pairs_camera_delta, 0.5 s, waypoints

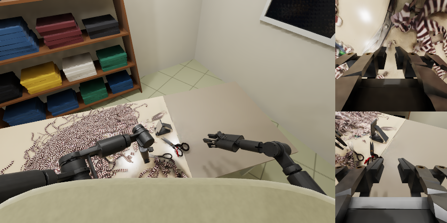R 239 159 858, -47 4 88, 74 -52 42, 31. L -138 304 933, -1 64 76, 33 72 -61, 19. Base. Camera 944, -2 -64 -77

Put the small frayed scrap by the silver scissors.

R: position x=+0 y=+0 z=+0 rotation rx=+0.1 ry=-0.1 rz=+0.1 grip=+1 | L: position x=+0 y=+11 z=+14 rotation rx=+0.1 ry=+0.6 rz=+0.8 grip=+1 | base forward=+0 left=+0 turn_left=+0.0
